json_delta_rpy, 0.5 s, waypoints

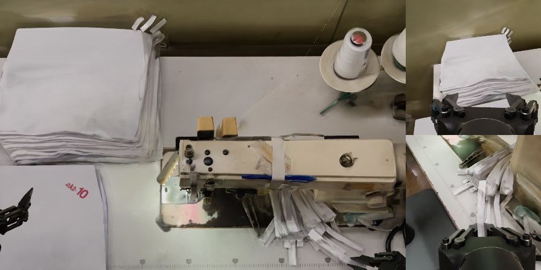R 283 -347 42, 33 52 -79, 86 -51 3, 15. L 413 337 210, 77 -22 -60, -26 -97 1, 89. Camera 114 -30 1335, 33 0 -94, -1 -100 0

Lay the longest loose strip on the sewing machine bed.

{"right": {"position": {"x": 24.5, "y": 202.1, "z": 10.9}, "rotation": {"roll": -4.4, "pitch": -8.0, "yaw": -1.7}, "grip": 0.00}}
